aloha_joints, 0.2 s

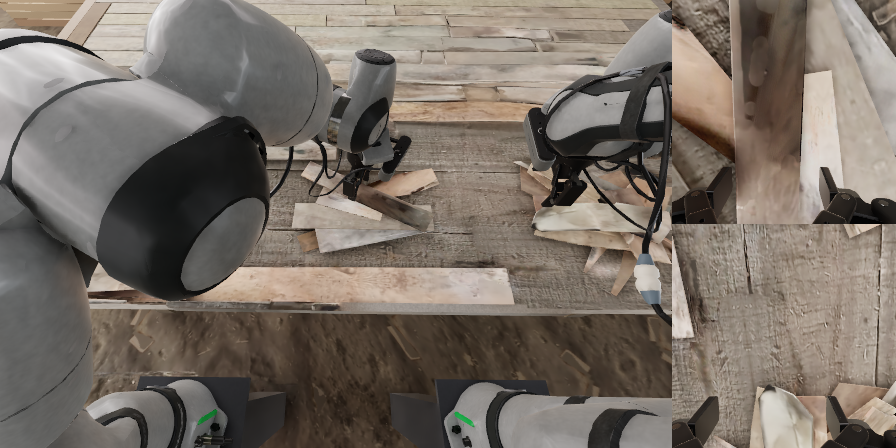R joints 3 -4 -19 -142 -10 138 -93, 451 -444 152, -1 -8 -100, 100 -9 0, 90. L joints -39 37 6 -101 -8 132 89, 526 -55 31, -10 1 -100, -88 47 9, 75. Camera 72 4 706, 46 0 -89, 1 -100 0
[-0.684, 0.639, 0.108, -1.762, -0.133, 2.309, 1.559, 0.83, 0.054, -0.074, -0.323, -2.472, -0.169, 2.406, -1.630, 1.00]

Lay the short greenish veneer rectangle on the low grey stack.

[-0.667, 0.683, 0.102, -1.735, -0.142, 2.334, 1.581, 0.83, 0.054, -0.074, -0.323, -2.472, -0.169, 2.406, -1.630, 1.00]
